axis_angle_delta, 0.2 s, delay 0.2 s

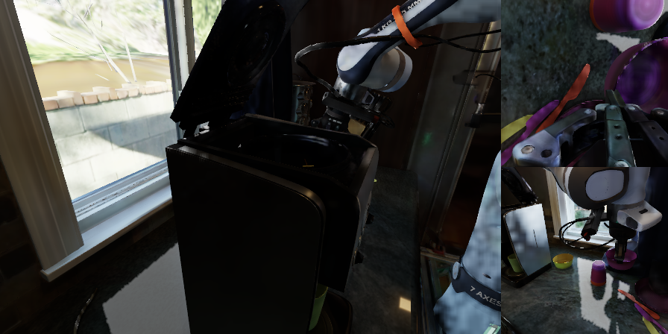R 390 -265 167, 29 5 -96, 94 18 30, 2. Camera 240 538 446, 41 -83 -39, -90 -44 0

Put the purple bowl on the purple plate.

position: -0.8 -6.6 -3.2; rotation: 0.01 0.00 -1.00 9.9; gripper: 0.0
